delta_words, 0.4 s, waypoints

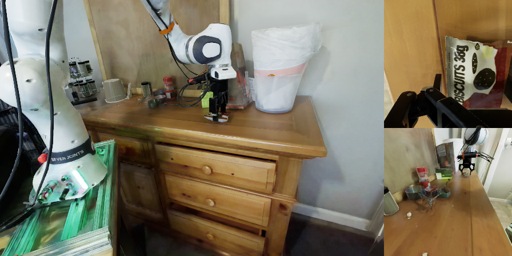R 87 337 729, -2 100 -4, 50 5 86, 77. Camera 352, -4 46 89, 100 9 0

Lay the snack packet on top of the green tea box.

R right 1 away 2 tipaway 1 close 52
